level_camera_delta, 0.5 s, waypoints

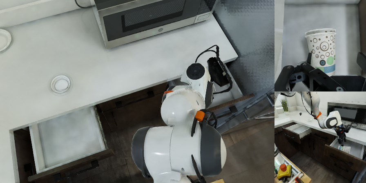R 357 1018 442, 41 89 19, 33 5 -94, 85. Camera 982, 0 92 38, 100 0 0

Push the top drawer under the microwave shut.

R494476472497500503500
